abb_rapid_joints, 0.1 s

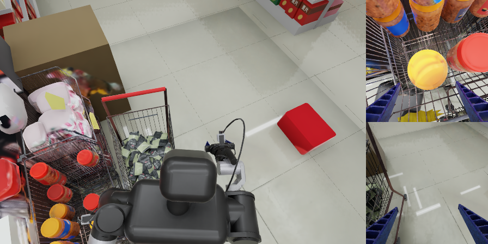R joints 1 -10 2 -120 -14 57 -95, 442 -210 237, 80 14 -58, 18 -98 0, 103. L joints 51 20 -6 -141 -11 90 -21, -11 401 161, -13 48 -87, 97 24 -1, 97. Camera -95 -5 1421, 49 0 -87, 4 -100 2
T_ROB_R: MoveAbsJ [1.1,-9.5,2.2,-120.2,-13.7,56.6,-94.5], vmax, fine, tool0;
T_ROB_R: g_MoveTo 103.4;
T_ROB_L: MoveAbsJ [51.0,20.1,-5.7,-141.3,-10.7,89.7,-20.8], vmax, fine, tool0;
T_ROB_L: g_MoveTo 97.1;

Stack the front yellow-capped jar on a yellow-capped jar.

T_ROB_L: g_MoveTo 96.7;
